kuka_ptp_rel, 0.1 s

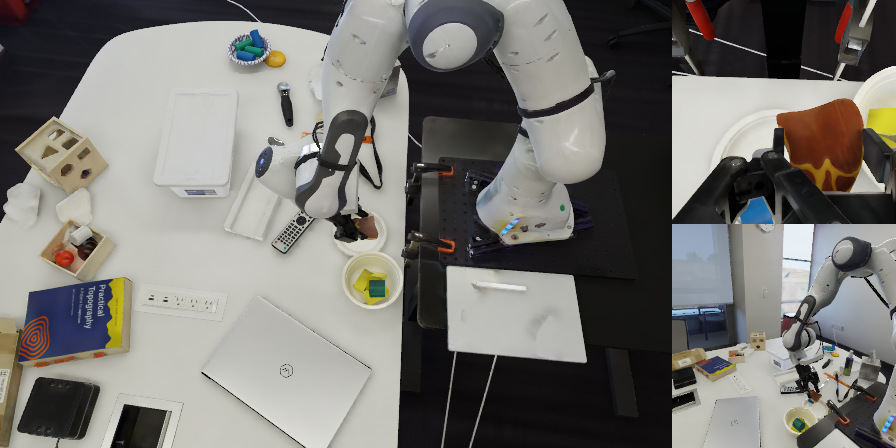R joints -5 37 10 -127 -6 124 7, 332 42 124, -65 -3 -76, -4 100 -1, 58. Camera 357 577 1176, 4 -45 -89, -100 -10 1

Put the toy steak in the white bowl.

PTP_REL {A1 0.33, A2 -1.66, A3 0.38, A4 -2.61, A5 0.92, A6 3.69, A7 1.71}
GRIP(38.3)
